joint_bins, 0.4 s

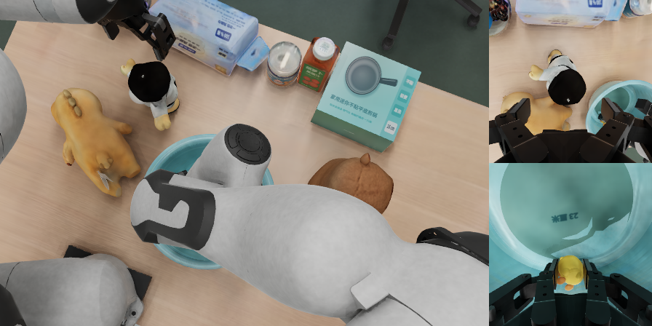R joints 25 18 33 -147 46 157 10, 186 146 34, -34 26 -90, -66 -75 4, 29. L joints 25 -14 -17 -140 -10 117 -23, 409 290 244, -14 -11 -98, -11 -99 12, 85. Camera 147 8 1008, 18 7 -98, 35 -94 0

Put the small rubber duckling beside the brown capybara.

114 84 122 129 113 78 134 0 128 128 128 128 128 128 128 255
